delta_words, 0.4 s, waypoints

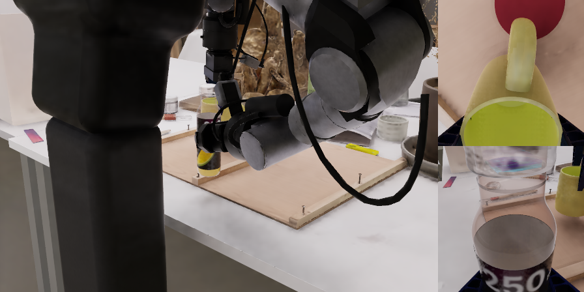R -21 333 1002, -46 21 86, 88 0 47, 49. L -4 351 1288, 1 100 0, 29 -1 -96, 77. Camera 466, 0 33 94, 100 -1 0

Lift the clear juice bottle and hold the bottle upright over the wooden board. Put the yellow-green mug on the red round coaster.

R right 74 down 4 away 45 cw 8 close 42 L right 58 down 5 away 1 cw 29 close 41
